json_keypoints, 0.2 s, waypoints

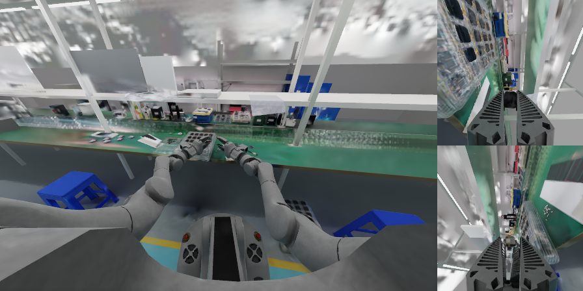R 522 17 167, 84 54 -3, 0 -5 -100, 49. L 559 88 166, 84 -54 -3, 0 -5 100, 33. Base. Camera -239 23 594, 86 -1 -52, -1 -100 -1
{"right": {"points": [420.7, -47.2, 170.5, 521.9, 19.0, 201.7, 521.6, 15.8, 132.4]}, "left": {"points": [457.4, 152.2, 169.3, 558.7, 86.4, 192.0, 558.6, 89.2, 139.2]}, "base": [0.0, 0.0, 0.000]}

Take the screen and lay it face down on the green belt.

{"right": {"points": [427.9, -39.9, 172.1, 528.7, 26.1, 205.4, 528.8, 24.2, 135.4]}, "left": {"points": [457.7, 139.9, 171.1, 559.0, 74.8, 192.6, 558.9, 76.2, 145.4]}, "base": [0.0, 0.0, -0.001]}
